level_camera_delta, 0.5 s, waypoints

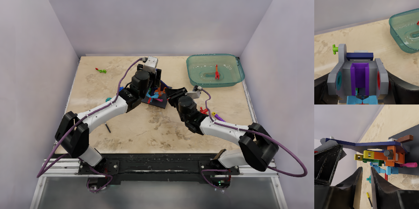R 59 749 496, -22 18 96, 43 90 -7, 16. L -19 704 566, 30 22 93, 95 0 -31, 60. Camera 954, 0 87 48, 100 0 0

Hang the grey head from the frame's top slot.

R500500500500500500501 L500503501509500497458
